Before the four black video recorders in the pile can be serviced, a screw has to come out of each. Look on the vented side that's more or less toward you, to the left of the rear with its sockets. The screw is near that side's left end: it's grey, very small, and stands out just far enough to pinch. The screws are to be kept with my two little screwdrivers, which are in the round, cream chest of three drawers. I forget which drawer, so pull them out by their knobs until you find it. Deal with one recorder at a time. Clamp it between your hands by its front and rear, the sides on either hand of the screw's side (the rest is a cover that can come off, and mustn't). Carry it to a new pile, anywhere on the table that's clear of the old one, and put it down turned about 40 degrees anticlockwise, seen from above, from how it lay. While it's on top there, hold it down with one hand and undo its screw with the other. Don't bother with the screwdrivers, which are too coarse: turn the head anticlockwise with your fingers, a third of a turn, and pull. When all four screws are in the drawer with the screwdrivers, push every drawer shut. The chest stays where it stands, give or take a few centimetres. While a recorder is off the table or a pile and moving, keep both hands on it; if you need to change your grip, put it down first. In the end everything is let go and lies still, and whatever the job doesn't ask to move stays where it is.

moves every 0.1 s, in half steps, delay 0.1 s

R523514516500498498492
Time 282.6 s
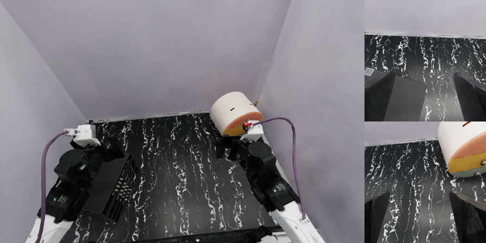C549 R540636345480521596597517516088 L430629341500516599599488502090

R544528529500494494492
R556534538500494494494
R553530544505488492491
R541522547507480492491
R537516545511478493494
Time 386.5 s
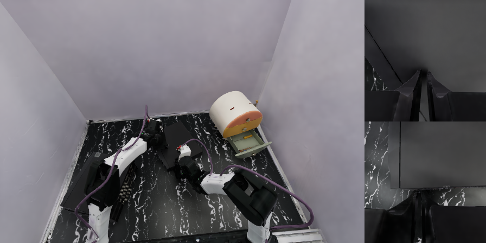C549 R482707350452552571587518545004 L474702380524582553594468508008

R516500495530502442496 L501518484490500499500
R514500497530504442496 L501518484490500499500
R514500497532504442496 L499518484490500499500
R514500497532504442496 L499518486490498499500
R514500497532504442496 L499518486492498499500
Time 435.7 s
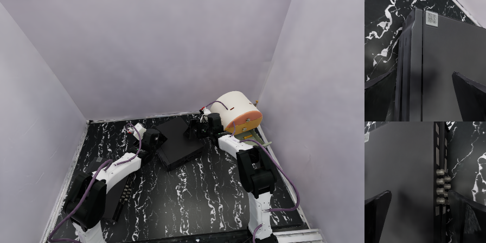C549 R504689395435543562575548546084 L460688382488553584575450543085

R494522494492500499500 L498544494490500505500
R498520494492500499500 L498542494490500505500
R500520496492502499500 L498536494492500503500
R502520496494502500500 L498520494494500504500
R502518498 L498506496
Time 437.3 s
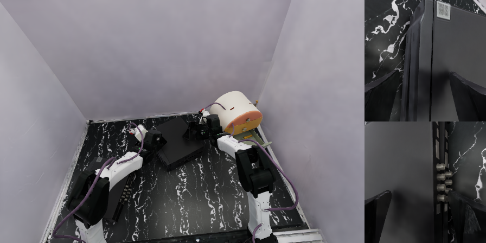C549 R504693392436549559576550542084 L460689381488559580578456545070

R524380476508498503500 L510424495492520497492
R521372463510500507500 L517454489486528499485
R519384449507500511500 L519478489480534501485
R515412451503500510500 L517488493482532501489
R506434434497502516485 L518498497480534501485
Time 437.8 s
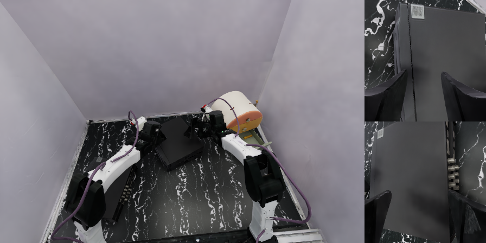C549 R506677385435546561575551542082 L465679381500564577584458535049

R495448425495504522485 L520516497476536502485
R491458425495504522489 L520526495476534502489
R479454426498506528484 L520528495476536502485
R463448431504508534485 L520524493476536500486
R457454429504510536489 L520516497478536501489
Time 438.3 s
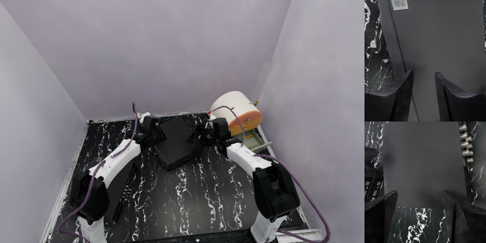C549 R506679371434547558572561533056 L469682381511572569589463525024

R457456431503512538484 L520516497478534499485
R458452437505514540485 L517518493478532501486
R462452441505516540489 L515520491478530501490
R460456443505516542485 L511524491480526501500
R460462445505516542485 L507526490482524499500
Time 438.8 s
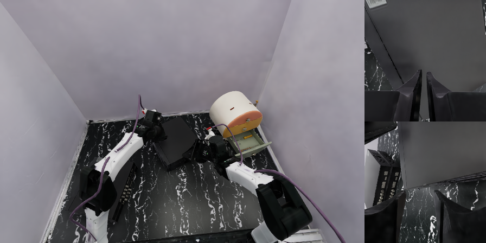C549 R498683352430540559561576521032 L474683381521579558593466512008

R467462462508514537489 L503524490486518499500
R468476472510514533500 L498524494488512497500
R469480484512514531500 L496522498492508497500
R476478494514512525500 L498516502494506496500
R480494505513510519500 L496516504496504496500
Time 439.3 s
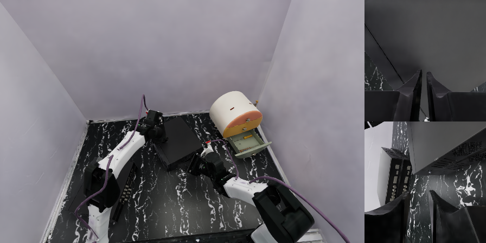C549 R492688343428533561552584516027 L475687379523582552594468508008

R485500517513508515500 L496520504496504496500
R487504517513506513500 L494522504
R487502513511504511500 L494522504
R487494513511502509500 L494526504
R485484515513502509500 L496524506
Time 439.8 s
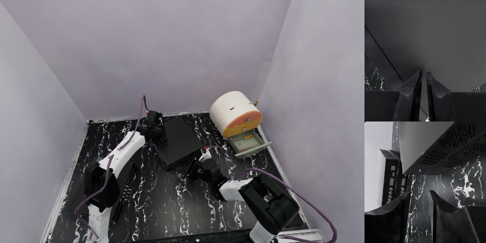C549 R490693344429531563550585515027 L475688379523582551594468508008

R487486513511502509500 L496522506
R487488513512502507500 L495520508
R487490513512502507500 L497518508
R489490513510502507500 L497516508
R489488513510502507500 L497516508
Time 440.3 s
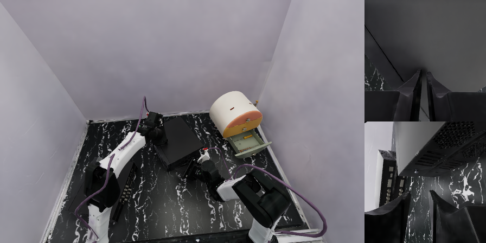C549 R489697344429530564550585516027 L475690379523583551595468508008

R491482513510502507500 L495516508
R491476513512500507500 L495512508
R493472512512500507500 L497510508
R493472512510500507500 L497508508
R493474512510500507500 L497506508
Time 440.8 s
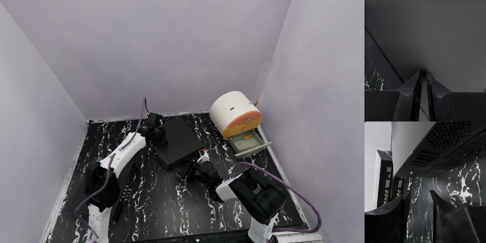C549 R489697345429529564549585516027 L475691379523583551594468508008

R493474510510500507500 L495506508
R493476510508500505500 L495508508
R495480508506500504500 L498506504
R497486508 L500504502
R497488508 L502506498
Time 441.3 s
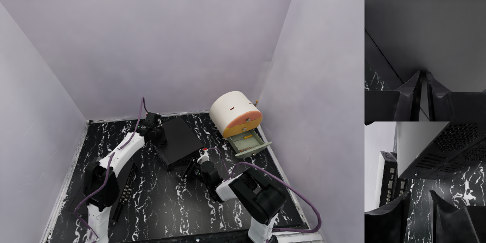C549 R488696345428526565548586518027 L474691380526582551594466507008

R498488506 L500506498
R498490506 L500504498
R500494504 L500506496
R500496502 L500506496
L500506496
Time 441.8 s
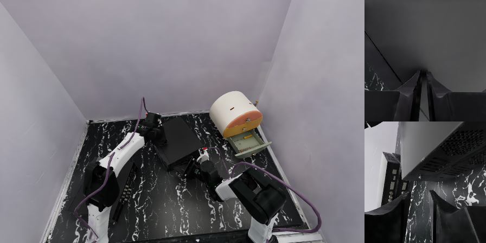C549 R488695346428525565547586519027 L474691380526582552594466507008

L500504496
L500506496
L500504496
R499502510 L498510496496500502500
R497504518500502500500 L498514494
R497506518 L498514494
R497516518 L496514494
R501524516496504496500 L498514494
R503522514496504496500 L498514494
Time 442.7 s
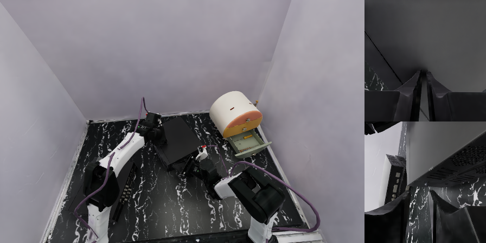C549 R486693348428523565546586521026 L474691380526582552594466507008

R503518512 L496514494
R503516512 L496514494
R503516514498502498500 L498514494
R503518514 L496514494
R505522510496504496500 L497514492494500502500
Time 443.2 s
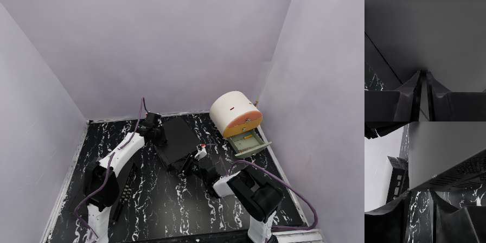C549 R485692350427521565545587522026 L474691380526581552594465507008

R505522510496504496500 L497514492494500502500
R505522508496504496500 L497514490494500504500
R505522508496504496500 L497514490494500504500
R505522508496504496500 L497514490494500504500
R505522508496504496500 L497514490494500504500
R505520508496504496500 L497514490494500502500
R508520507496504496500 L499514490494500502500
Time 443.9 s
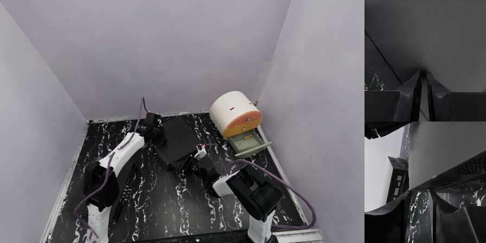C549 R485692350427521565545587522026 L474691381526581552594465507008

R508520505494504496500 L499514490494500502500
R510518505494504496500 L499514488494500502500
R510518503494504496500 L499514488494500502500
R510518503494504496500 L499512490494500502500
R508518503494504496500 L499512490494500502500
R508518503496502494500 L499512490494500502500
R508516503496502494500 L499512492494500502500
R508518503496502494500 L499512492
R508516503496502494500 L499512492
R508516503496502494500 L499512492
R508516503496502494500 L499512492
R508516503496502494500 L499512492
R508516503496502494500 L499512492
R508516503496502494500 L499512492
R508516503496504494500 L499512492
R508518501496502494500 L501512492
R510520499494502494500 L501512490
R510520499494502494500 L501512492
R508522499494502494500 L499512492
R508522501494502494500 L499512492
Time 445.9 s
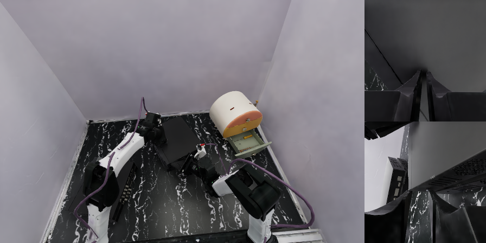C549 R485692350427521565544587522026 L474691381526581553594465507008

R506520500496502494500 L499512492
R500508500 L499512492
R490486495506496502500 L499512492
R488482497506494502500 L499512492
R488482495506494504500 L499512492
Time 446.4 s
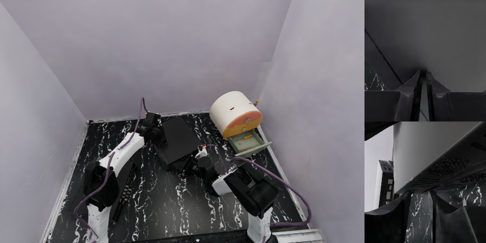C549 R487697352431527567549586516026 L474691381526581553594465507008

R488482493506494504500 L499512492
R488482493506494504500 L501512492
R488482493506494504500 L501512490
R488482493506494504500 L501512492
R488482493506494504500 L499512492
R488482493506494504500 L499512492
R488482493506494504500 L499512492
R490482495506494502500 L499512492
R492482497506496502500 L499512492
R494482500506496502500 L499512492
R496484500506498504500 L501512492
R496484500 L501512492
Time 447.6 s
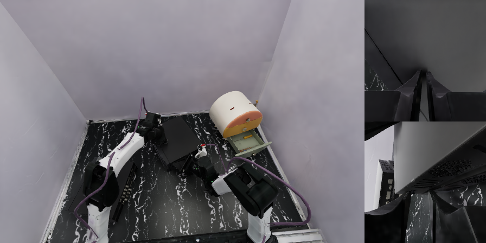C549 R486697352430526567548586517026 L474691381526581553594465507008

R498486500 L501510492
R498490500 L499512492
R500492500 L499512492
R500492502 L499512492
R500494500 L499512492
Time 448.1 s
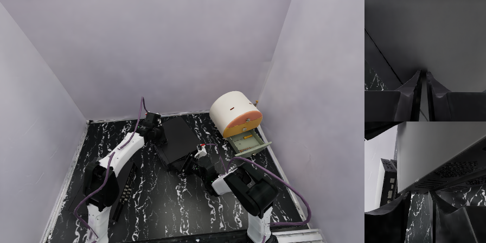C549 R486696352429524566547586519026 L474691381526581553594465507008

L499512492
L499512492
L499512490494500502500
L501512490
L499512492
L499512492
R498494498 L499512492494500502500
R496492498 L501512490
R496494498 L501512490
R498496498 L499512492494500502500
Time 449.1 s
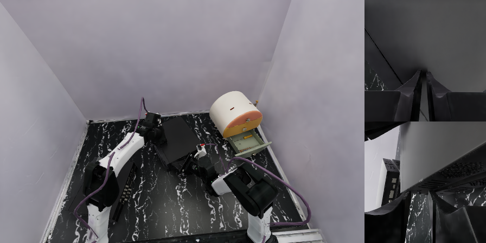C549 R485695352429523566547586520026 L474691381526581553594465507008

L499512492494500502500
L499512492494500502500
L499512492494500502500
L499512492
L499510492
L499512492
R504508500 L499512492
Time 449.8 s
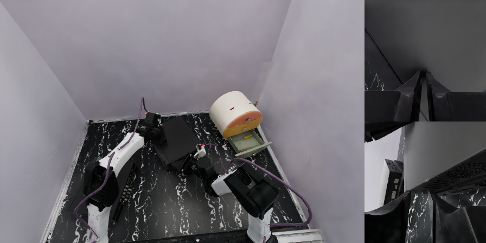C549 R485693352429521567546586521026 L474691381526581553594465507008

R502514498 L497512492
R502514498496498496500 L499510492
R502514498496498496500 L499510492
R502514498496498496500 L499510492
R502514498496498498500 L497510492
R502512498496498498474 L497510492
R502512498496498498474 L499512492
R500512496496498498483 L499510492
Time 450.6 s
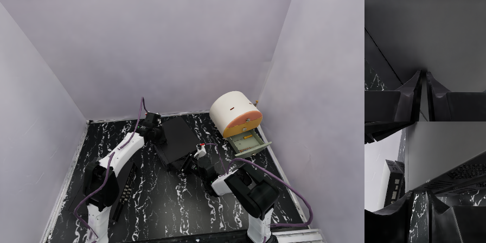C549 R485694352430524568548586519004 L474691381526581552594465507008

R496500498 L499510492
R494498496 L498510494
R496500496 L499510492
R494498496 L498510494
R496498498 L498510494
R496500498 L498510494
R496498498 L498510494
R496498496 L498510494
L498510494
L498510494
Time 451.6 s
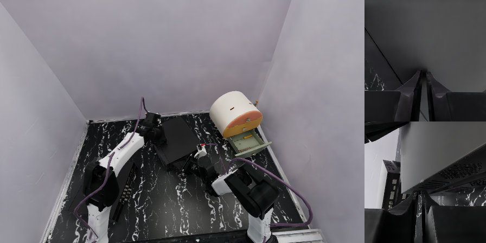C549 R485694352430524567547586519004 L474691381526581552594465507008

L498510494
L498510494
L498510494
L498510494
L498510494
L498510494
R498498500507500492496 L496510494
R498498500511500483496 L498510494
R498496500518500469496 L498510494
R498496500523502455496 L498510494
R498496500528504448496 L498510494
R498498500530504442496 L498510494
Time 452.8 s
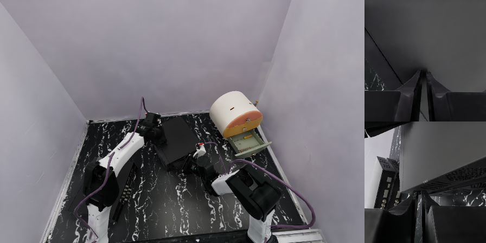C549 R485694352432527568557577528004 L474691381526581552594465507008

R498498500532504442496 L498510494
R500498500532504440496 L498510494
R502498500532506440496 L498510494
R504498500530506438496 L500510494
R506498500530508438496 L500510494
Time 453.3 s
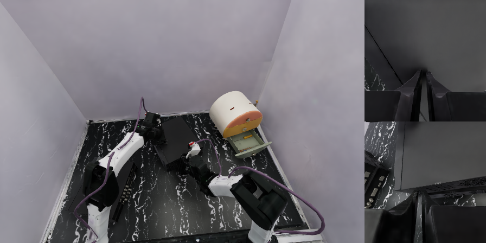C549 R483694351440533573576550541004 L473691381526581552594466508008

R508498499530508438496 L500510494
R510498499532508438496 L502510494
R512500499532508438496 L503510492
R512500499532508438496 L503510492
R512500499530508438496 L503510492
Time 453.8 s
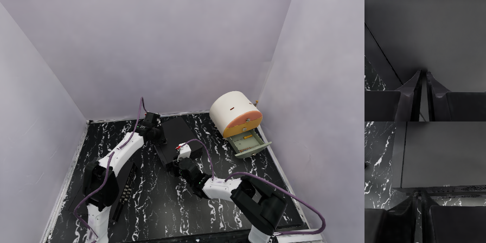C549 R481695350450536579587516547004 L473691381526581552594466508008

R512500501532508440496 L502510494
R512500501532508440496 L502510494
R512500501532508440496 L502510494
R512500503532510438496 L502510494
R512500503532510438496 L502510494
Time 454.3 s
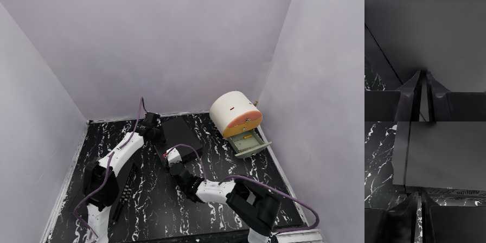C549 R480696349462535586585476547004 L473691381526581552594466508008

R512500503532510440496 L502510494
R512500503534508440496 L502510494
R512500505534508442496 L502510494
R512500505534508442496 L502510494
R512500505534510442496 L502510494
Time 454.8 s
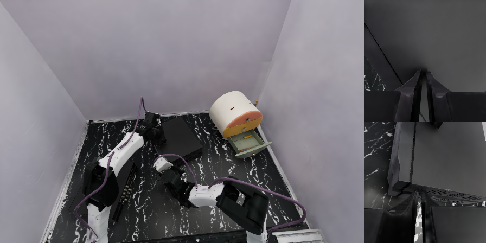C549 R480697349472528592571441540004 L473691381526581552594466508008

R512500507534510442496 L502510494
R512498507532510442496 L502510494
R514498507532510444496 L502510494
R512498507532508444496 L502510494
R514496507523508459496 L502510494
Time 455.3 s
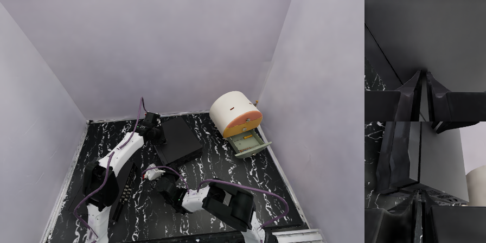C549 R480698349478519596550418527004 L473691381526581552594466508008

R516496507516508473496 L502510494
R516496501507508484496 L502510494
R516496495505508490496 L502510494
R521494489504510494496 L502510494
R525496488502510496496 L502510494
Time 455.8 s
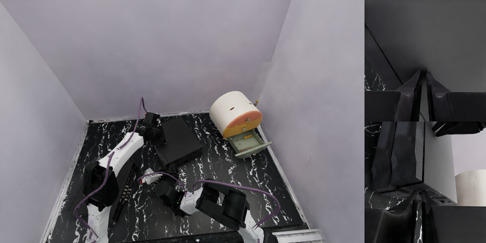C549 R480699349479516597541412523004 L473691381526581552594466508008

R527494486502510496496 L502510494
R529494482502510496496 L502510494
R529486482502510496496 L502510494
R531478480502510494496 L502510494
R529462482502510494496 L502510494
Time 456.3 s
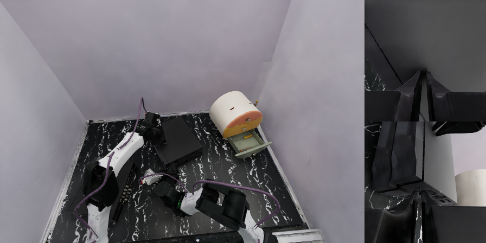C549 R480698348478515596542412523004 L473691381526581552594466508008

R527448484502510494496 L502510494
R527452488500512494496 L502510494
R529466492500512494496 L502510494
R531488492499512490496 L502510494
R529500492499512488496 L502510494
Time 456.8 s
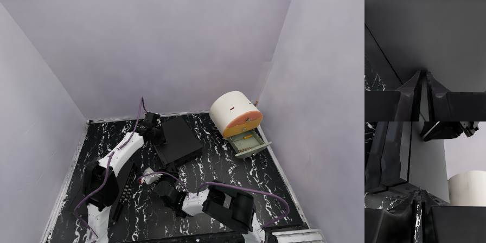C549 R480692347477513596544413522004 L473691381526581552594466508008

R528500494499512488496 L502510494
R528500494499512490496 L502510494
R528498494499512490496 L502510494
R526496494499512492496 L502510494
R520498495500510494496 L502510494
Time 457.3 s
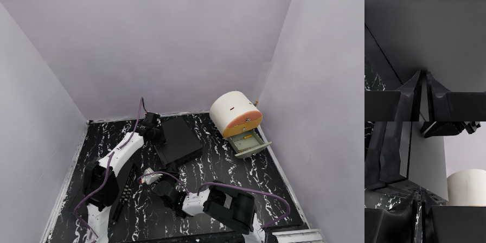C549 R482692346480515597541412522004 L473691381526581552594466508008

R514502497500506496496 L502510494
R508508499 L502510494
R504508500 L502510494
R500506500 L502510494
R498504500 L502510494
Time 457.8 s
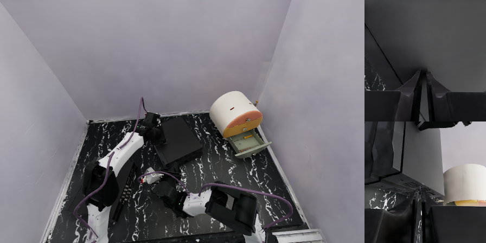C549 R484691346484515598540411520004 L473691381526581552594466508008

R498504500 L502510494
R498504500 L502510494
L502510494
L502510494
L502510494
L502510494
L502510494
L502510494
L502510494
R525500510492496497496 L499494492
R553498520484494495496 L497478490
R576492529478494493496 L495466488498500500500
R589476540476496496496 L493450487500500500505
R589474540474494498496 L493434491504500498505
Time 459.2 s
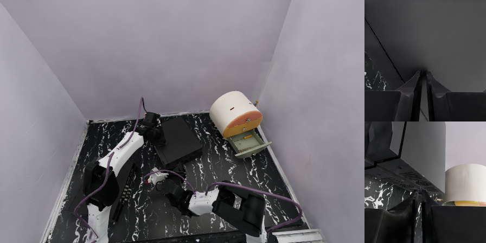C549 R493691348482523596535411528004 L472691379525583549594467509008

R586490532472492496496 L492420493506500496500
R584504526468490492496 L496422502512500497500
R585510524467488490496 L501422514516500495500
R583508524467488490496 L506422524523500492500
R585506522467488490496 L508420527525500492500
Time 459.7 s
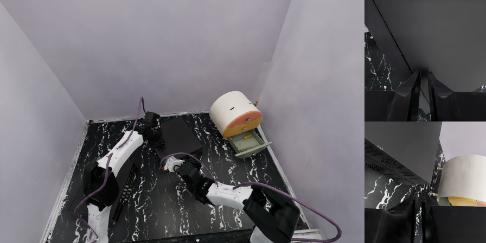C549 R510688355480537591532415542004 L470691374522588541595471512012

R585504522467486488496 L510420533527500490500
R581504520469486488496 L510420533527500490500
R581498522469486488496 L510422533527500490500
R576488525471484490496 L510426531525500492500
R572478529472484492496 L508436527523500492500
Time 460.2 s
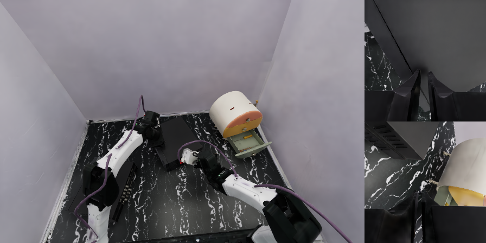C549 R531690360482557580524423559004 L471687376524586545594469510012

R572470531474484492496 L486436503519500493526
R572470527474482492496 L465444480512500497526
R570472525474482492496 L447458458506500500519
R574476525472482492496 L429482449500500502508
R575482523470482492496 L423504449498502502507
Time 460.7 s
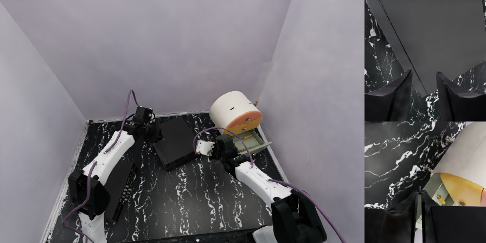C549 R545686366482567572519430569004 L466672372526579555593465506039

R575492523468482492496 L425520449496502504506
R575500519466484492496 L425528453498504504506
R575502517466484492496 L425530455500504504505
R575498515466484494496 L423530455502504502500
R571500515468484494496 L421530455504504502506
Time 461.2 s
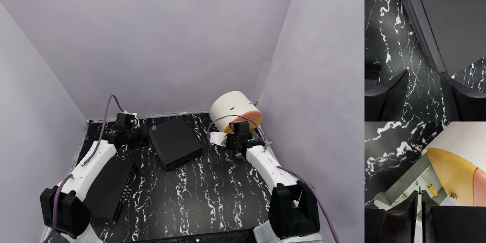C549 R562684372483578560511441580004 L450672362525579556594466506049

R567504513470484494496 L423530455504506502506
R560508508470486496496 L425532455504506502500
R548518505474486498496 L427534457504508502506
R540522507478490499496 L425536455502508502505
R532526504480490501496 L427536455502508502500
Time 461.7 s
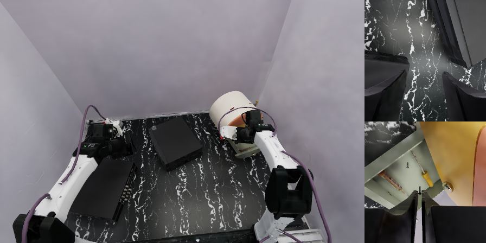C549 R574685377484586549504452587004 L433672353523576561595468504059

R520530507484492501496 L427536453502508500505
R511532509490494503496 L429538451500510500505
R505536508494496504496 L429538451500510500500
R501536510496498506496 L431538451500510500506
R501538512498500506496 L433542449500512500506
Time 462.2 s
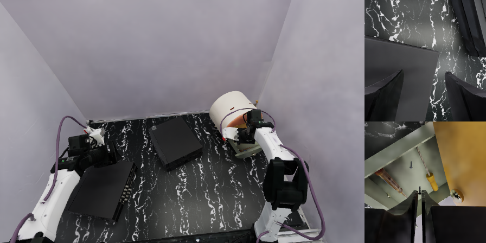C549 R577691378485589543501456590004 L417673344521572566595470503065

R499546510496500506496 L433542447498512498500
R498546506496500506496 L435540447498512498506
R496542506496500506496 L435540447498514496505
R496538504498500506496 L440544442496514494500
R498528504 L444546438495514492506
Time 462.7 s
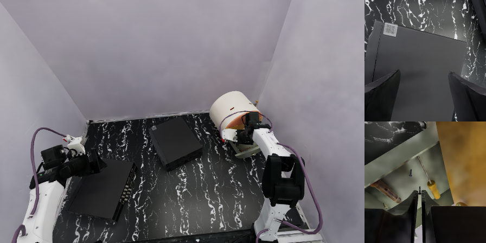C549 R577697380485589543501456590004 L397673335518568571597474501074

R500522500498500506496 L448548436495516492506
R500516500496500506496 L452548437495516490500
R500514496496500506496 L454548437495516488505
R498514496494500506496 L462548443495516486505
R498514496496500506496 L471548452495516484500
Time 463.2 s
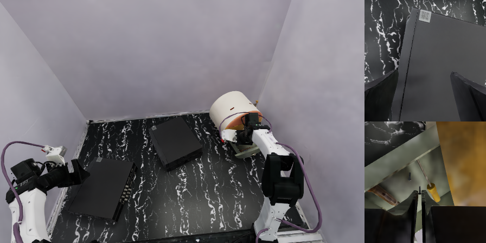C549 R577698381484589544501456590004 L383674326515567573598478499083

R496512496496500506496 L482542463495516482500
R496506496 L492534473495514482500
R498502496498500502514 L505526484497512484500
R500500496498502502511 L515524491495510482500
R502500496498502500510 L520526495495508480500
